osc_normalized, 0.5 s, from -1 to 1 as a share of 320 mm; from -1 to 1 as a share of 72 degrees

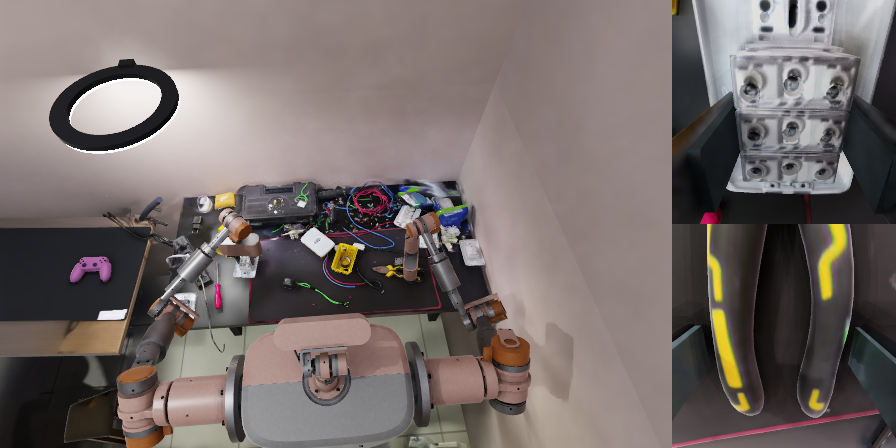R 470 -327 22, -3 -13 -99, 97 -24 0, 69. L 539 280 74, 0 0 -100, -12 -99 0, 43. Camera -158 -16 1353, 55 -3 -84, -7 -100 -1

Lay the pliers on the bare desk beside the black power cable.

[0.001, 0.001, 0.001, 0.001, -0.002, 0.003, -0.06, -0.028, 0.145, -0.146, -0.002, -0.002, 0.077, 0.23]
